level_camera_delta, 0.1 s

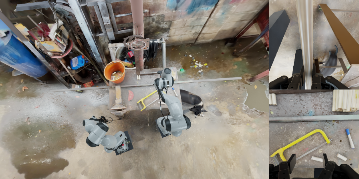R 225 1552 529, -3 100 1, 100 3 4, 60. L -468 1859 128, 53 84 13, -11 -9 99, 18. Camera 1889, -5 96 28, 100 6 0

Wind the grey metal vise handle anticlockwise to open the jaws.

R551511520499519496499 L510556503500500486482
